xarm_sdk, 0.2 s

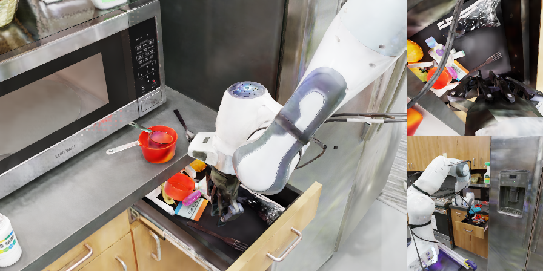R 594 129 -64, 7 10 -99, -96 29 -4, 30. Camera 101 603 720, 59 -51 -63, -66 -75 0
arm.set_servo_cartesian([594.1, 129.1, -64.3, -177.7, 6.6, -106.6])
arm.set_gripper_position(287)

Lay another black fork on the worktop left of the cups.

arm.set_servo_cartesian([586.5, 129.9, -63.1, -179.7, 11.8, -138.3])
arm.set_gripper_position(331)
